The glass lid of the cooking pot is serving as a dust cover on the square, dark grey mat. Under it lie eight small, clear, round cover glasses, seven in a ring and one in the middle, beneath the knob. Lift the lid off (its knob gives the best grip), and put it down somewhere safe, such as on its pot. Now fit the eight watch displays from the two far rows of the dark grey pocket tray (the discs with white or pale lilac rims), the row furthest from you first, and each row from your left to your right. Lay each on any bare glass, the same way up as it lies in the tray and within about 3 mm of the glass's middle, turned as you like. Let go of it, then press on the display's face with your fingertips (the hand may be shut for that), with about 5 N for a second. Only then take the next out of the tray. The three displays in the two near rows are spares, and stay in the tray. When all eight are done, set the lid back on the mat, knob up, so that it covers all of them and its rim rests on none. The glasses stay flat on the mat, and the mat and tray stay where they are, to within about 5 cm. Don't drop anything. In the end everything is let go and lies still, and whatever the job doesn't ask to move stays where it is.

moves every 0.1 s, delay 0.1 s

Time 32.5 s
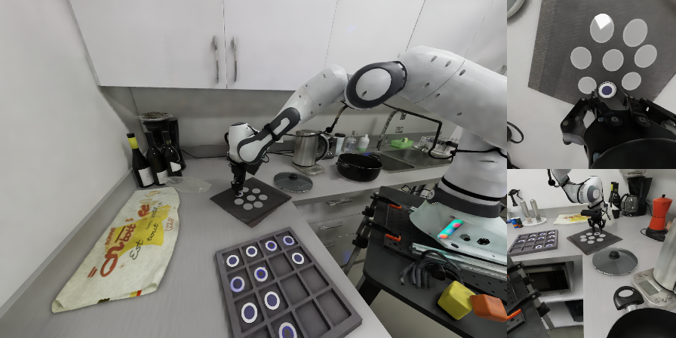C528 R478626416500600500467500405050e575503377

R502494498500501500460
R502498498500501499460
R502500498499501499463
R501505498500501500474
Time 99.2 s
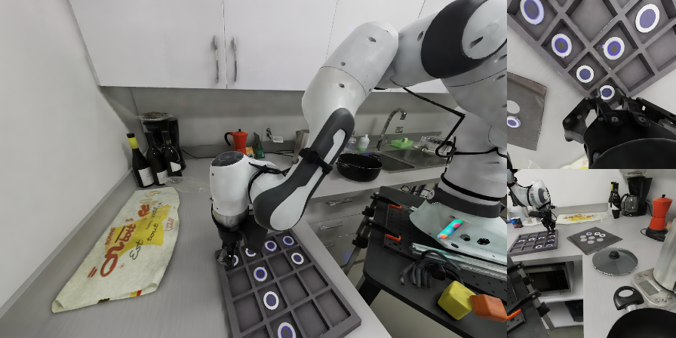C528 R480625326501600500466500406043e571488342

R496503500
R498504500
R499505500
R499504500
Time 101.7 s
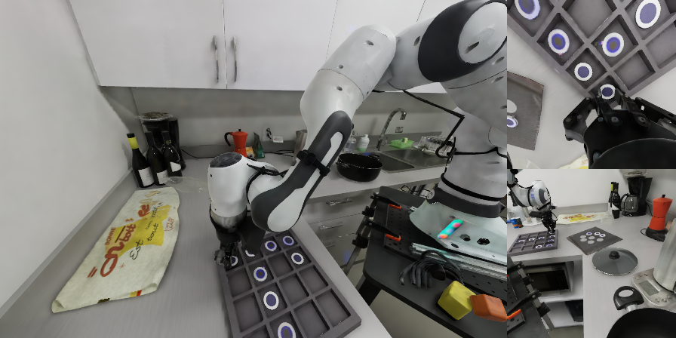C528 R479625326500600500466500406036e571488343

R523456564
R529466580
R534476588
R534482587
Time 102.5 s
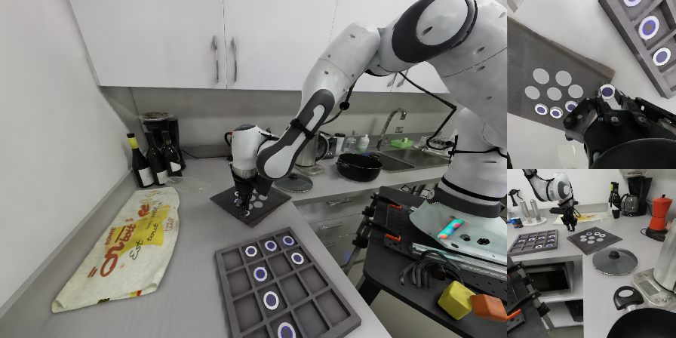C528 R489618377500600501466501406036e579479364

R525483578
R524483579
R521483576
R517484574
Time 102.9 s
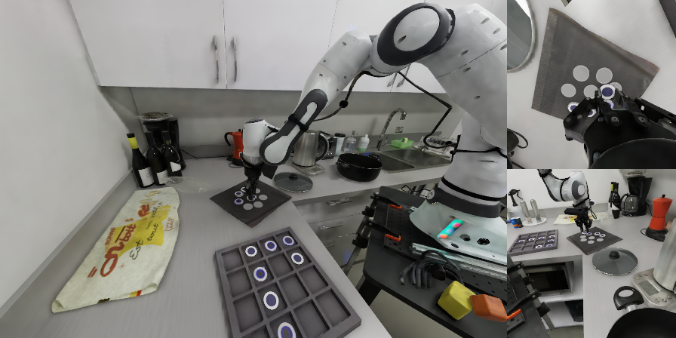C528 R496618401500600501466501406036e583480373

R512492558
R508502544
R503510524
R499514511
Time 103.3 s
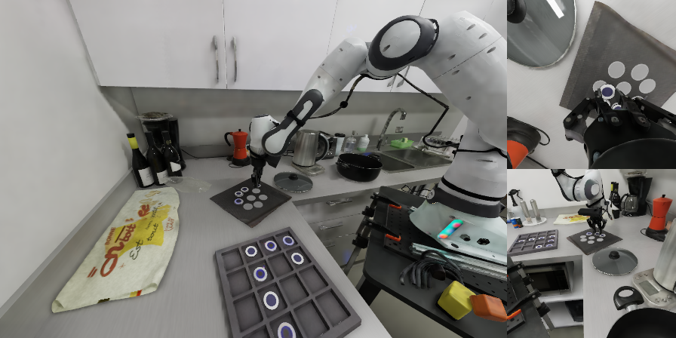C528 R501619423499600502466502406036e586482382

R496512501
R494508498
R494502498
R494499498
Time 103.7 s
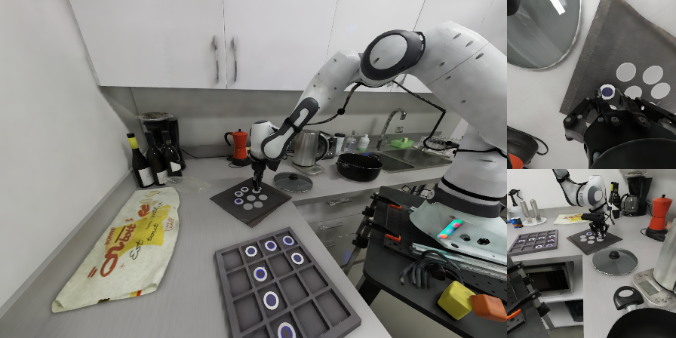C528 R502625424501600501466501406036e585487384

R494494498
R494492498
R494490498
R494490497
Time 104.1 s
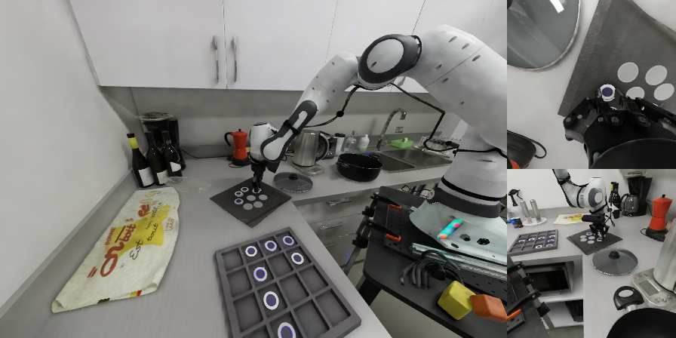C528 R502627424501600500466501406036e585488384

R495490497
R495490497
R496490496
R498492496
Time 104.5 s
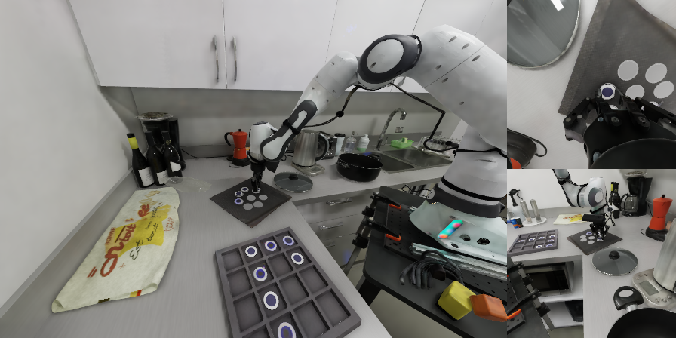C528 R501626424500600500466500406036e585488384

R501493496
R503495497
R504495498
R503496499
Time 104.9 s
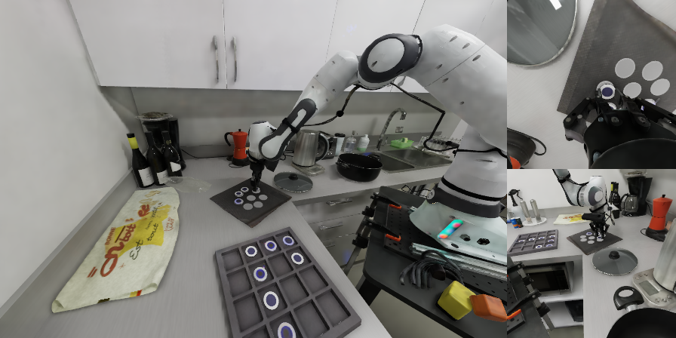C528 R500625423500600499466499406036e585488384

R503498499
R503499499
R503501499
R503501499
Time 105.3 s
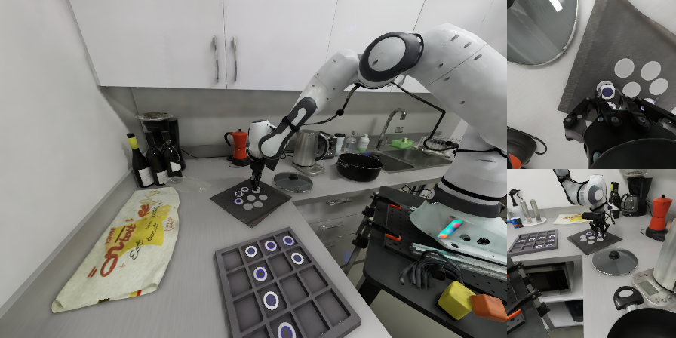C528 R500624423500600499466499406036e585487384

R502501499
hold
hold
hold
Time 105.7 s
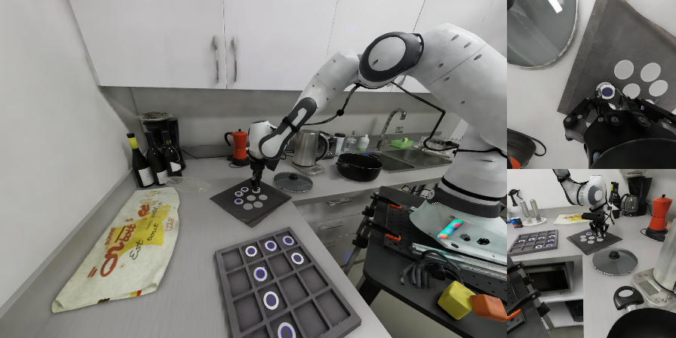C528 R500624423501600499466499406036e585487384

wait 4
R498502503
R496504504
R496506504
R496508504
R496509503
R496511503
R497512503
R497512503
R497511503
R496510503
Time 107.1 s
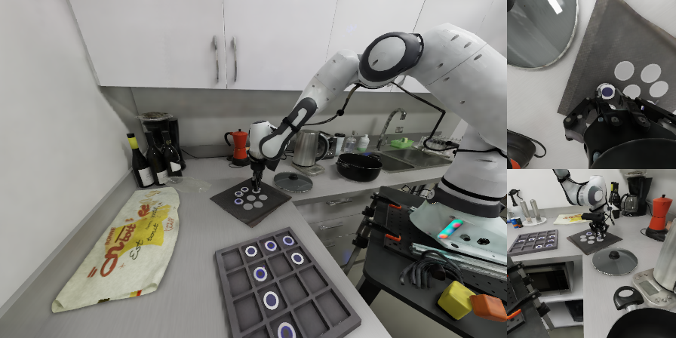C528 R501625423501600499466499406036e585487384

R495509504
R495509504
R495509504
R495508504
R495506504
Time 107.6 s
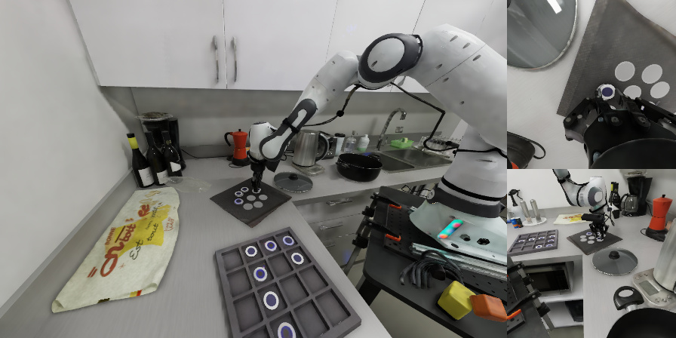C528 R501626423501600499465499406036e585488384

R496503504
R496501503
R498499502
hold
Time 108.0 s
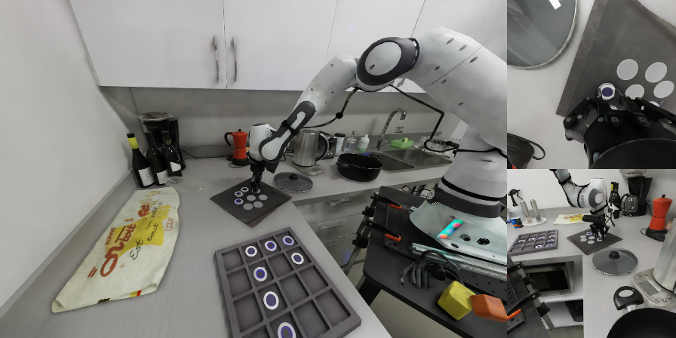C528 R500627424500600499465499406036e584490385

hold
hold
hold
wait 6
R501499499501500500515
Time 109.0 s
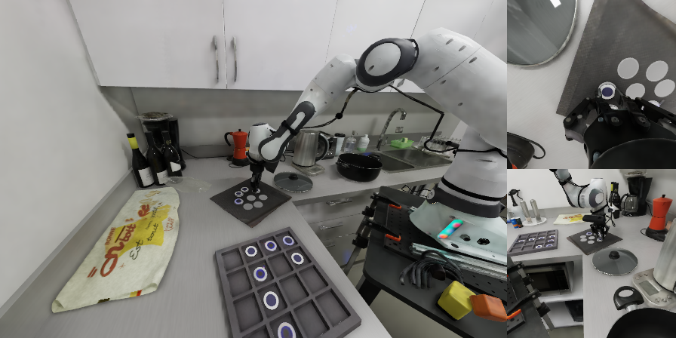C528 R500627424499600499465499406036e584490385

R501499499501500500515
R502499499501500500515
R502498499501500500509
R502496500
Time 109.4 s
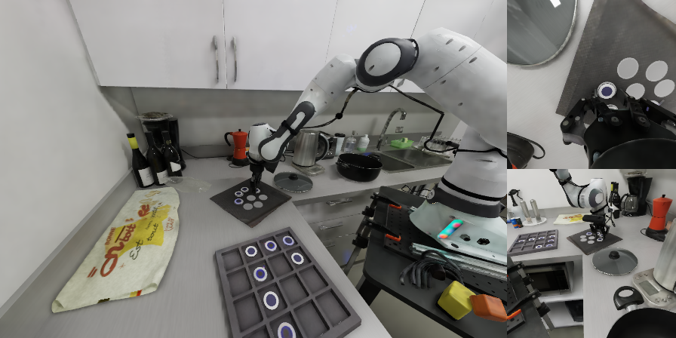C528 R500627424500600499466499406051e584490385

R502493500
R502491500
R502488500
R502489499500500499460
R503490499500500499460
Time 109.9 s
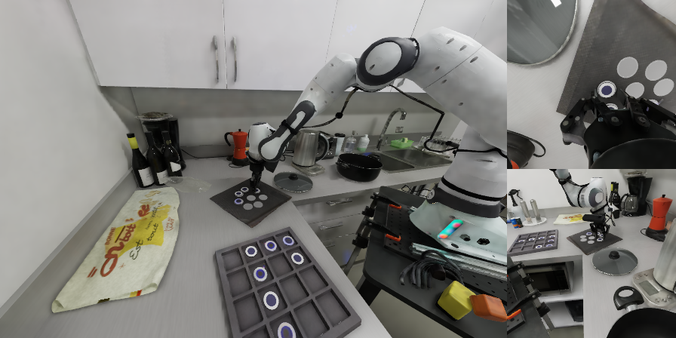C528 R499626424499600500466499406049e584489384

R504493498500500499460
R504495498500500499463
R505499498500500499473
R504502498500501499483
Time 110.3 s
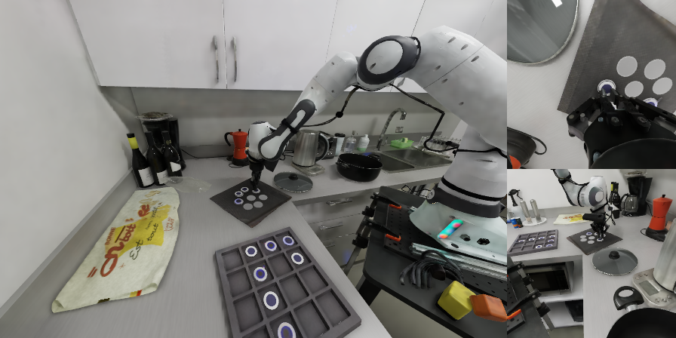C528 R499625424499600500466500406008e584489384

R504504498500501499493
R503505499
R502506500
R500508500
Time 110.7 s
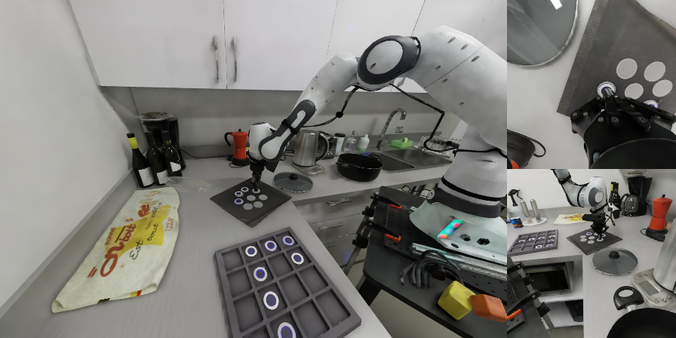C528 R500626424500600499466499406000e584489384

R499507500
R499506500
R498506501
R498506501
R498506501
R498506501
R498506501
R498505501
R498505501
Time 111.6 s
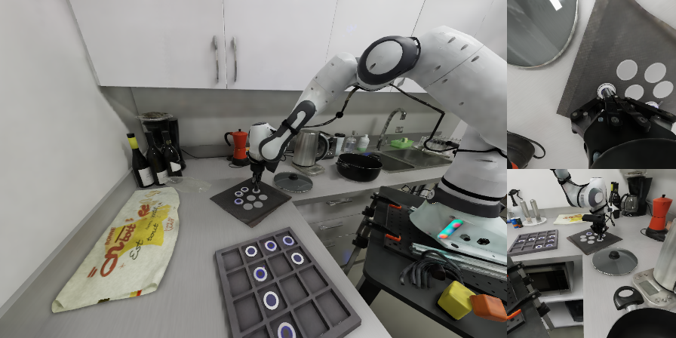C528 R500627424500600500466500406000e584489384

R498505501
R498505501
R498505501
R498505501
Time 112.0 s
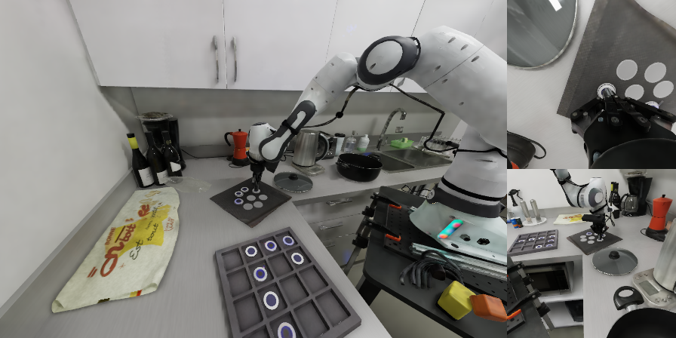C528 R500627424500600500465500406000e584489384

R498505501
R498505501
R500499500
R501492499
R502483499
R503474498
R504460490500498501536
R505448482500496500536
R509453455500488500534
R514462431499480499524
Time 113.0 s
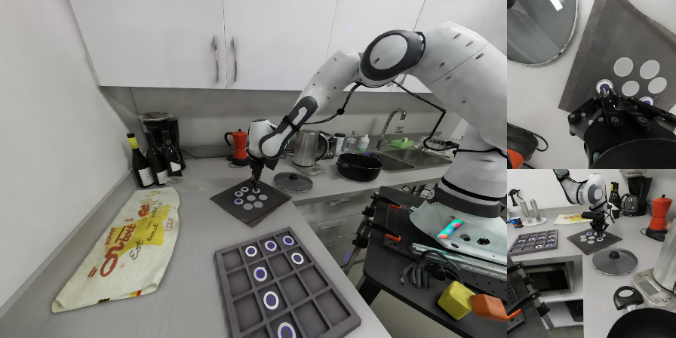C528 R499620421499600501467500406022e585484382

R518474412499474498515
R520482404499471499506
R521484404500470500500
R521484406500470501500
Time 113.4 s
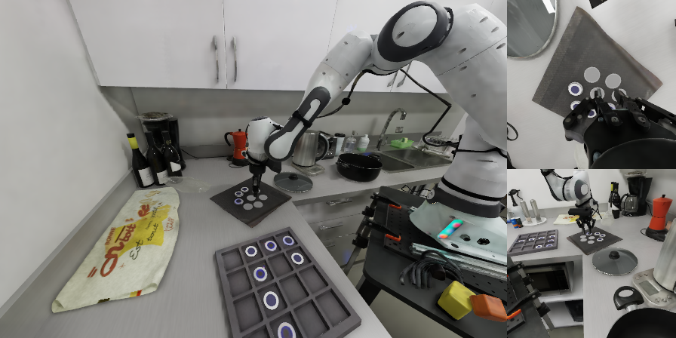C528 R500618395501600500491500400037e586476375

R521483409500470501500
R520482411500469501500
R519482413500469501500
R518482414500469501500
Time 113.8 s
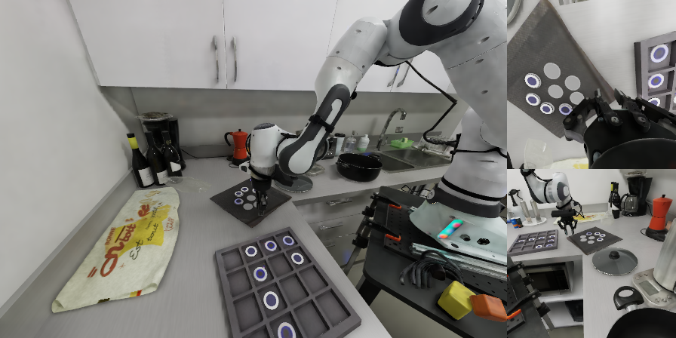C528 R504618366501600499520499402037e585471366

R517483414500470501500
R516483415500470502500
R514484415501470502500
R514484416501470502500
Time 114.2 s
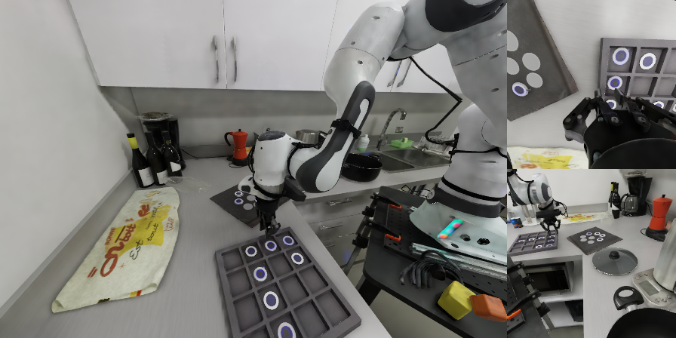C528 R506618342501600499543498410037e584469358

R513485416501470502500
R512485417500469501500
R511486418500469501500
R510488418500470501500
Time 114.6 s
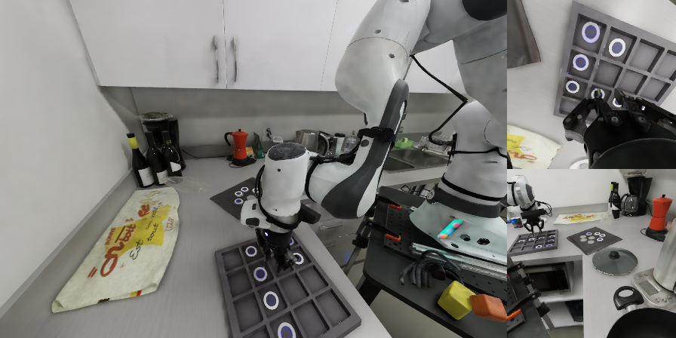C528 R510617314500600499567499426037e583469349

R508491429501470500500
R504493438501471500500
R500501454501478500500
R498507466501485500500
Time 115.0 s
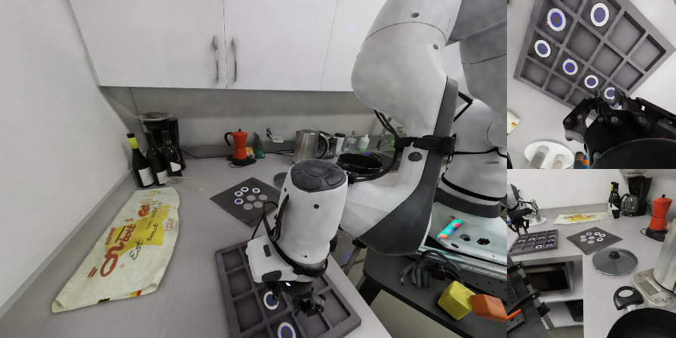C528 R514615291500600499585500447037e581470340

R498513481501491499500
R498516490501494499500
R496514497501496500500
R495511501
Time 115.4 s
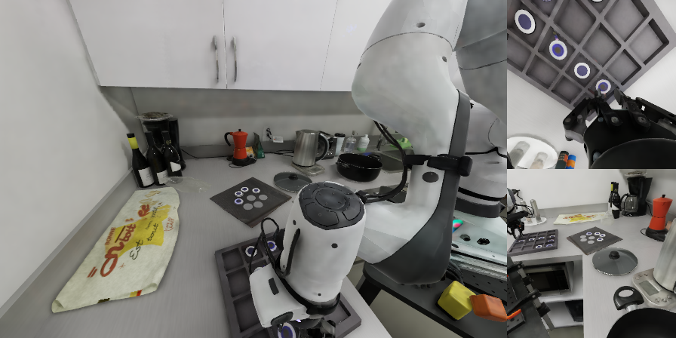C528 R515620283501600499589499454037e579474337

R494506501
R494502500
R493498499
R494496499
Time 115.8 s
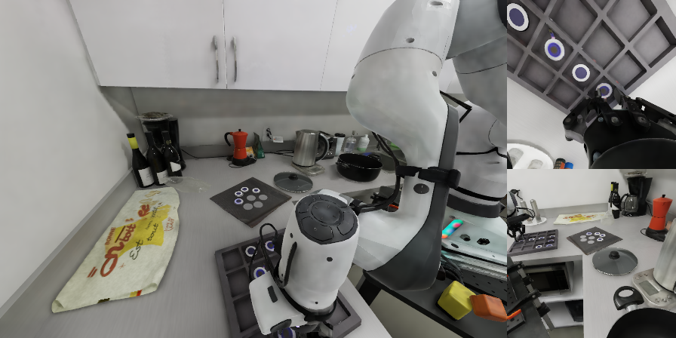C528 R516624284501600500589499455037e577477336

R494495499
R494494499
R494494499
R494494499
R495494499
R496495499
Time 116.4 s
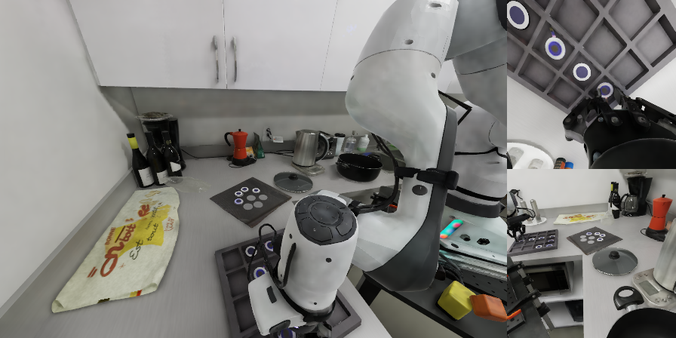C528 R515625283501600500590499455037e577477336

R498496500
R500497501
R501497502
R501497502
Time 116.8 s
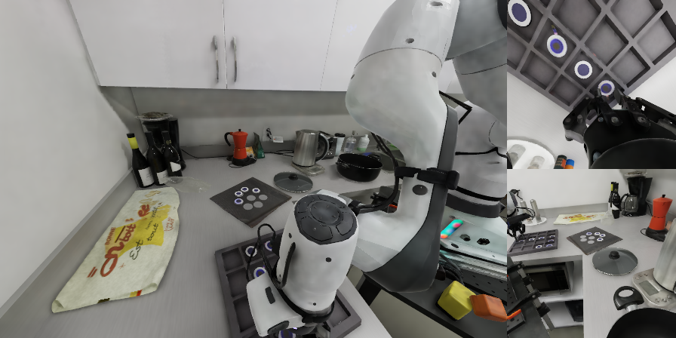C528 R514624283500600499590500456037e577477336

R501497502
R501498502
R502498502
R503499501
R503499501
R503500501
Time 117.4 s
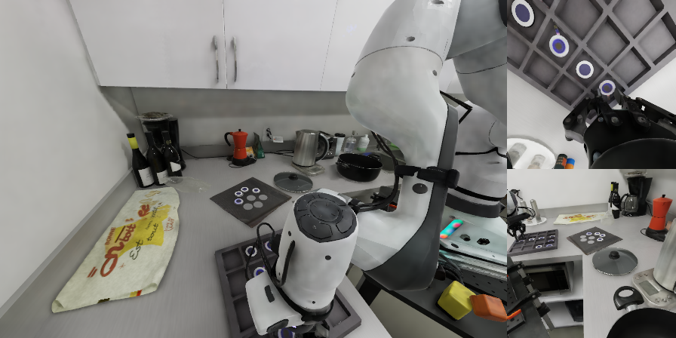C528 R513623283499600499590500456037e577477336

R503500501
R502500501
hold
hold
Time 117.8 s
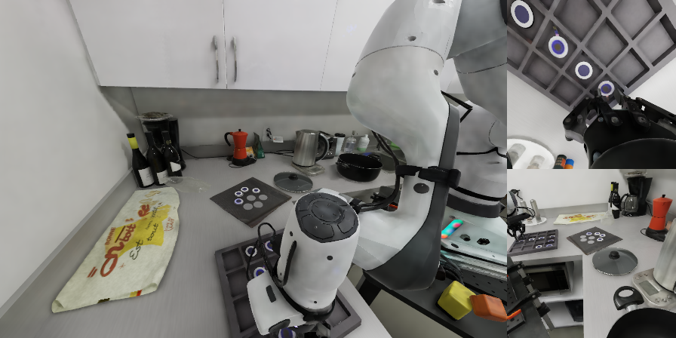C528 R514623283500600500590500456037e577477336

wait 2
R498503500
R497507500
R497508500
R497509499
R498508497
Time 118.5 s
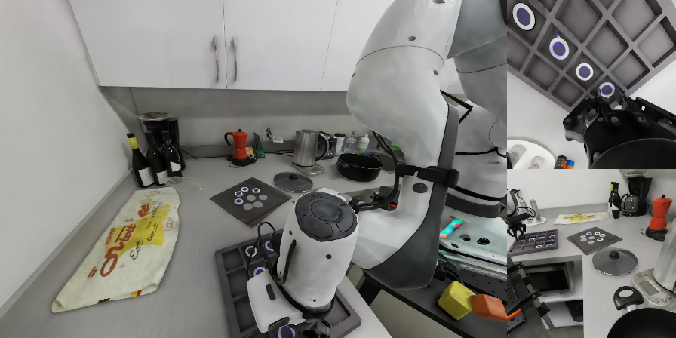C528 R514624284500600500590500456037e577476336

R498507497
R498506496
R498506496
R498506496
R498506496
R498507496499500499511
R498507496499500499511
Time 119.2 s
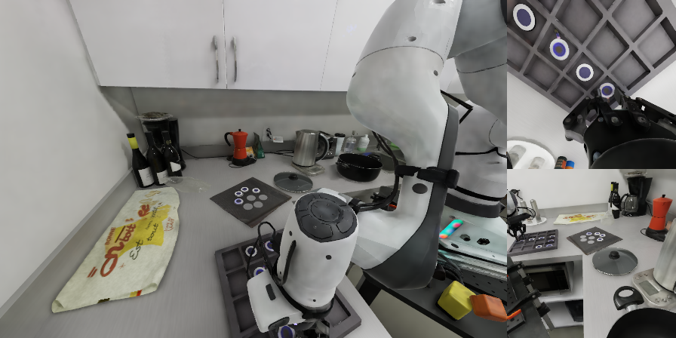C528 R514624284500600501590500456038e577477336

R498507497499500500509
R497507497
R498507497
R498508499
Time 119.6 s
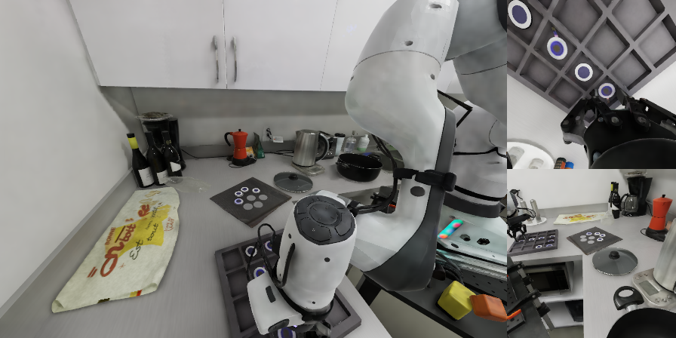C528 R514625284500600500590500456048e576477336

R498506499
R498505499
R498504499
R497504499
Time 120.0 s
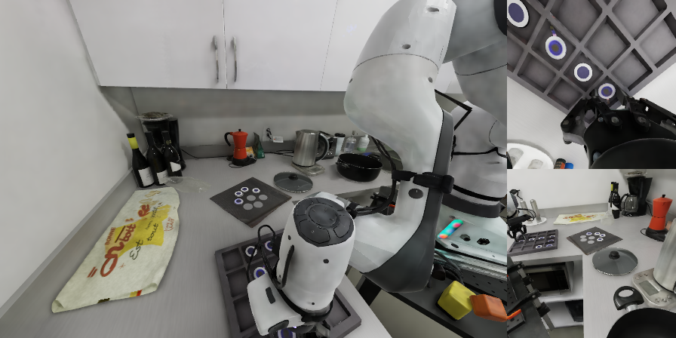C528 R514626284500600500590500456048e576478336

R497503499
R497503499
R498502499
R498502499
R498502499
R498502500
R498502500
R498502500
R498502499
R498502499
R498502500
R498502500
R498502500500501500460
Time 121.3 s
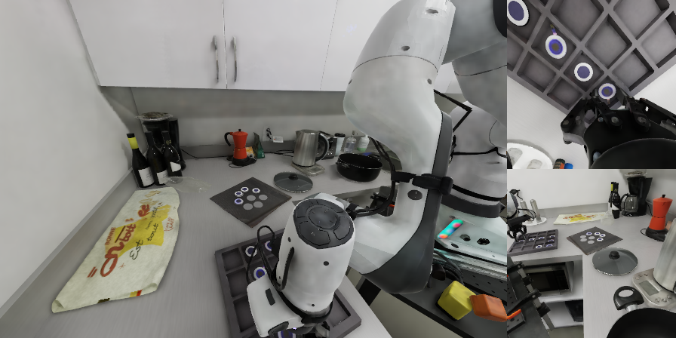C528 R514626284500600500590500457048e576478335

R498502500500501500460
R498501500500501500460
R496501502500502500465
R497501502500502500465
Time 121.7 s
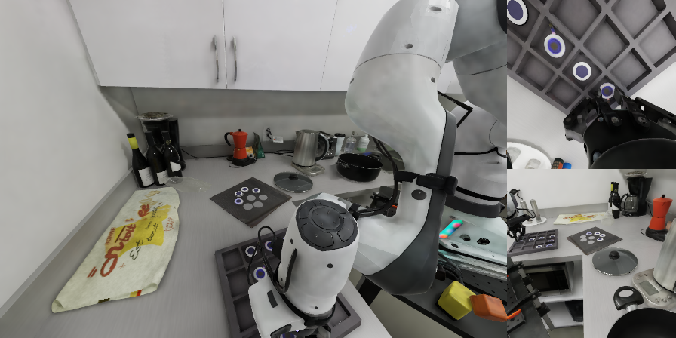C528 R515626283500600500590500457036e576478335

R497501502500502500465
R497501502
R497501502
R497501502
R497501502
R499495503
R502488505
R503476505
R503464505
R501456522500505500490
R501451540500509499490
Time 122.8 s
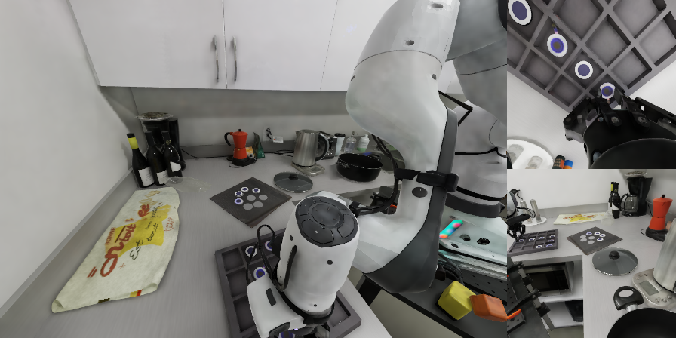C528 R513624283499600499590501457035e577477336

R502460568501514498490
R504471588501516497490
R505480598501518496490
R505486600500518496490
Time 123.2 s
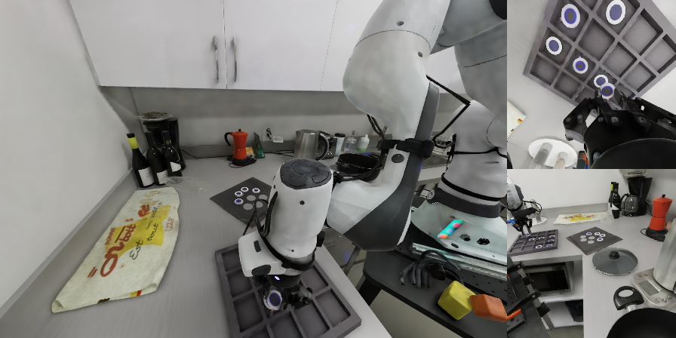C528 R508616300497600500584502445035e580471344

R504488596499519497490
R503488592499519498490
R501487589499519499490
R500487588499518499490
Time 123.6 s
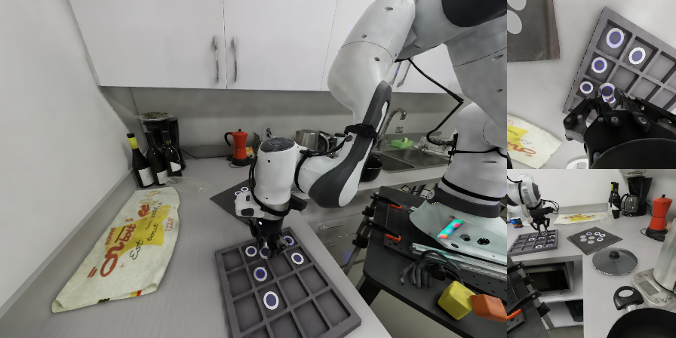C528 R504616330499600501572501430035e583470355

R497487587498518499490
R494487587498519499490
R492488587498519499490
R492491586498519498490
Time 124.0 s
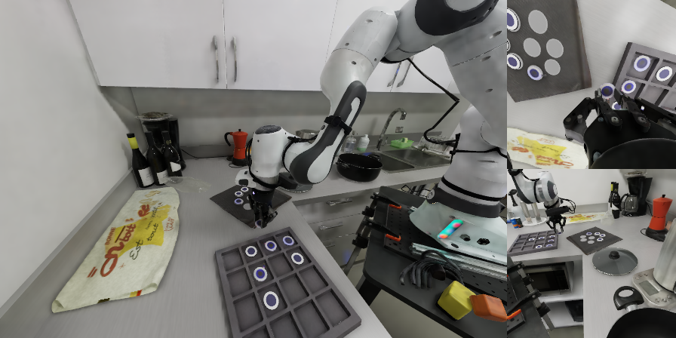C528 R501615358498600501557502418035e586470365

R491495585497519497490
R490497584497519497490
R489499580497519498490
R488499576496519498490
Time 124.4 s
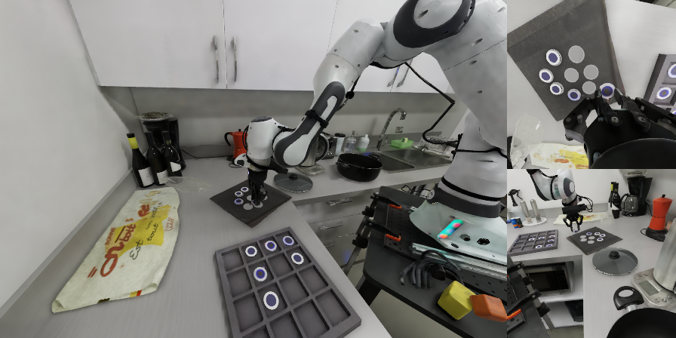C528 R498614386498600503540503408035e587473373

R490505558496515498490
R492510542496511498490
R495516523496506498490
R497519510495503498490
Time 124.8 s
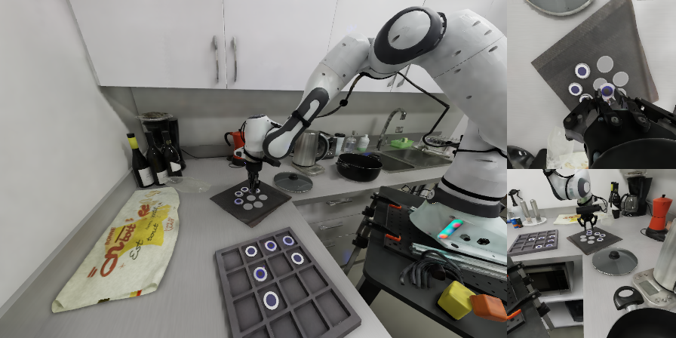C528 R494617408498600504525504403035e586481380

R499517502495502498490
R500513499496501498490
R502507498496501499490
R502503498497501499490
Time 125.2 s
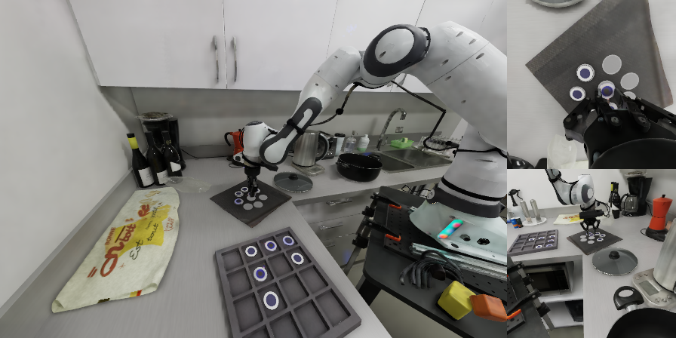C528 R494623409499600502524503403035e584486382

R502498498497500499490
R502496498497500499490
R502494498
R503494497497501499490
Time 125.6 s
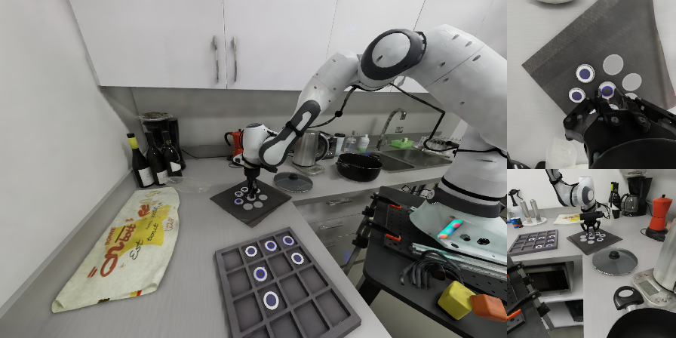C528 R493625409499600502524502403035e583488382

R503494497497501499490
R504494496497501499490
R504494497
R504494497
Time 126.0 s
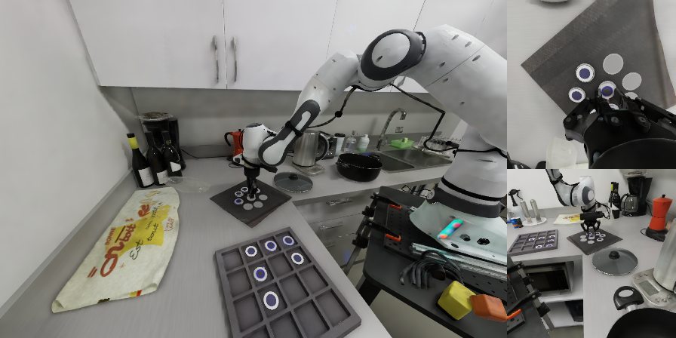C528 R493625409499600501524501403035e583488382

R504494498
R503494499
R503495499
R502496499
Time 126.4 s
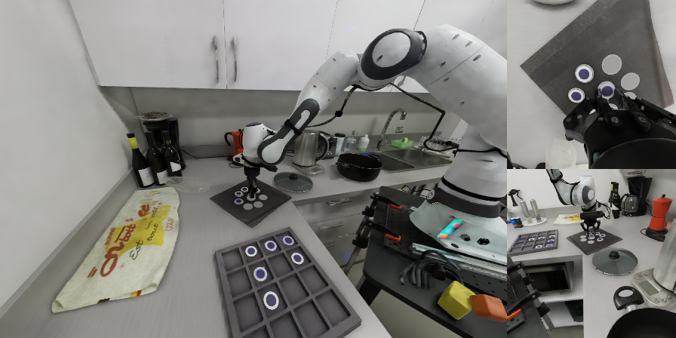C528 R493624408500600500523500403035e583488382

R502498498
R503500498
R503501498
R503501499
